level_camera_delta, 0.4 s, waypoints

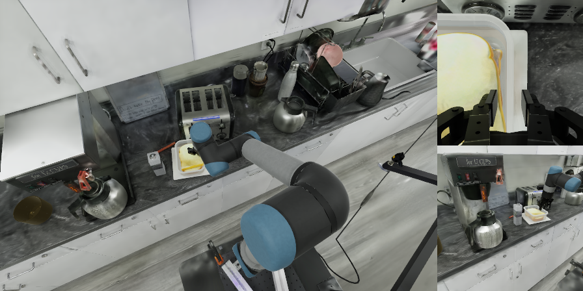R -74 904 512, -4 97 25, 99 -1 17, 26. Camera 989, 0 85 52, 100 0 0

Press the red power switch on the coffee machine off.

R501486495500500500501
